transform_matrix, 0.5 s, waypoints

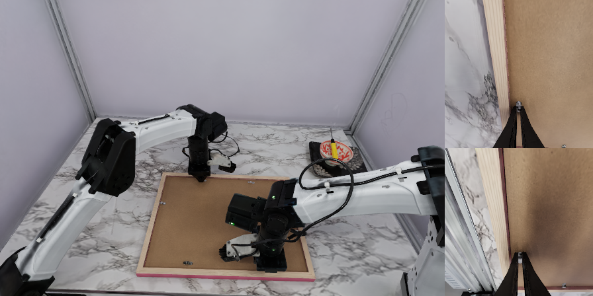R 114 -101 28, 0 -2 -100, 100 2 0, 8. L 388 75 28, 4 -4 -100, -100 -3 -4, 7. Camera -167 24 640, 76 -2 -65, 1 -100 4
right matrix: -0.015 1.000 0.002 0.114 1.000 0.015 -0.015 -0.101 -0.015 0.002 -1.000 0.028; gripper: 0.008
left matrix: 0.028 -0.999 0.038 0.388 -0.999 -0.030 -0.042 0.075 0.043 -0.037 -0.998 0.028; gripper: 0.007

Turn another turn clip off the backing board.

right matrix: -0.068 0.998 -0.003 0.114 0.998 0.067 -0.011 -0.101 -0.011 -0.004 -1.000 0.027; gripper: 0.023
left matrix: -0.064 -0.997 0.045 0.390 -0.998 0.063 -0.031 0.077 0.028 -0.047 -0.999 0.027; gripper: 0.022
